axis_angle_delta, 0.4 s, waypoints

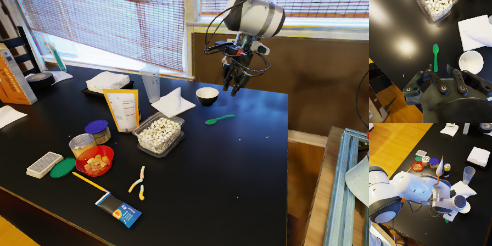R 498 -183 140, 15 27 -95, 88 -47 0, 51. Camera 201 499 515, 50 -63 -59, -80 -60 -5

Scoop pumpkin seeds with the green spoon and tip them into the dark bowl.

position: 0.2 -0.1 -0.1; gripper: 5.1
